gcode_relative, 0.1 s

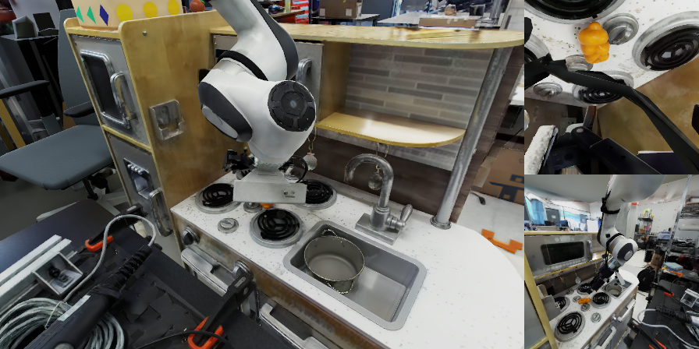R 625 116 131, 37 60 -71, -73 66 18, 84. Camera 197 -310 509, 62 57 -54, 66 -75 -5

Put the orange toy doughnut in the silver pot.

G91 G1 X2.0 Y-3.6 Z-4.5 A-1.1 B-1.2 C0.3 S84.4
